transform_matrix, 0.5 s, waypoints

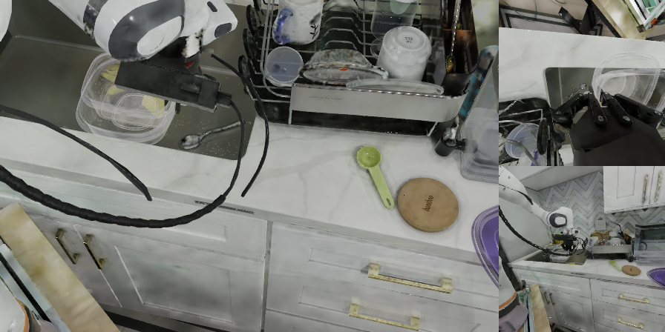R 426 105 75, -6 14 -99, -58 80 14, 15. Camera 119 -428 820, 36 40 -84, 74 -67 0
matrix: -0.811 -0.582 -0.059 0.426 -0.584 0.800 0.136 0.105 -0.032 0.145 -0.989 0.075; gripper: 0.015

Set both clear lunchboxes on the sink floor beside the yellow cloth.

matrix: -0.352 -0.921 -0.165 0.477 -0.936 0.346 0.066 0.269 -0.004 0.178 -0.984 0.065; gripper: 0.000
